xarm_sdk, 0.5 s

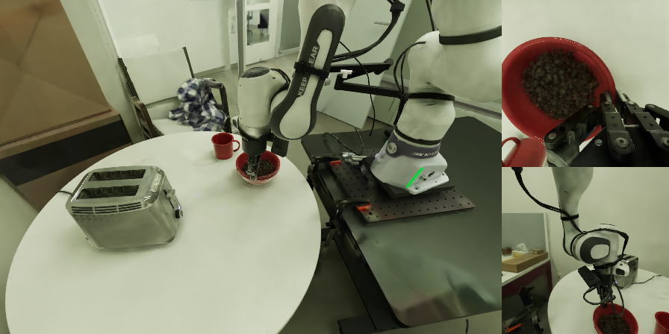R 442 -91 69, 0 1 -100, 39 92 0, 10. Camera 541 436 584, -12 -74 -66, -99 17 0
arm.set_servo_cartesian([442.3, -90.6, 69.0, 179.8, -0.3, 157.1])
arm.set_gripper_position(99)

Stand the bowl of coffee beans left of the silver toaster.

arm.set_servo_cartesian([442.8, -90.5, 90.8, 182.4, -0.6, 157.1])
arm.set_gripper_position(2)
